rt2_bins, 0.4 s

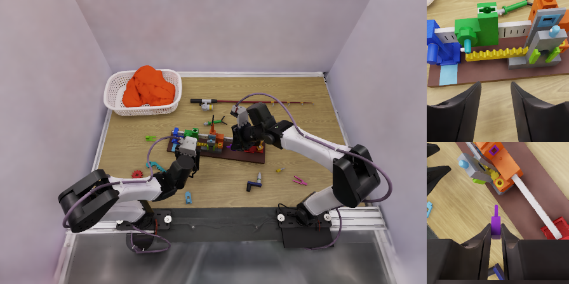R 263 -44 117, 30 63 -72, 66 -68 -32, 12. L 251 125 75, 91 -23 -33, -25 -97 0, 41. Camera -183 49 938, 49 -1 -87, -1 -100 1

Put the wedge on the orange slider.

0 148 124 134 154 90 160 255 128 128 128 128 128 128 131
